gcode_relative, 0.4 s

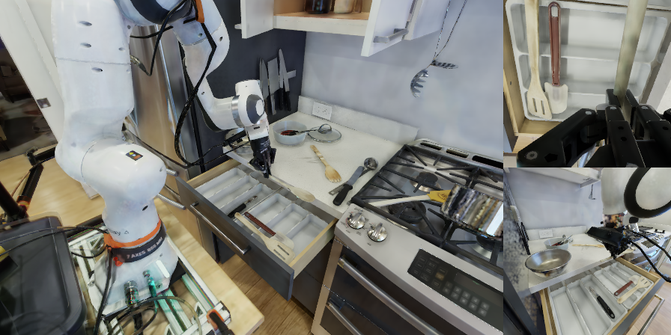R 481 43 72, 3 -27 -96, 99 15 -2, 10. Camera -41 -505 637, 52 63 -58, 76 -64 -2

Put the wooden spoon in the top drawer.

G91 G1 X-14.6 Y0.2 Z-43.4 A-0.1 B0.2 C-1.8 S0.1
